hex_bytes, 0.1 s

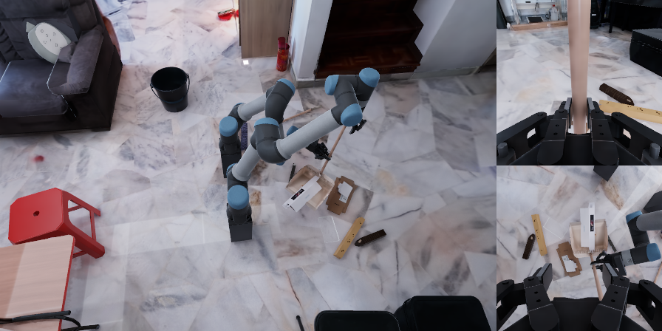R 449 1066 892, -5 100 -3, -67 -1 74, 60. L 505 1566 1066, 83 41 -39, -42 -3 -91, 17. Camera 1971, 0 84 54, 100 0 0

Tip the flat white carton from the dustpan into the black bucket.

80080080080080080049E82D6A47998A47FA7A9FFF
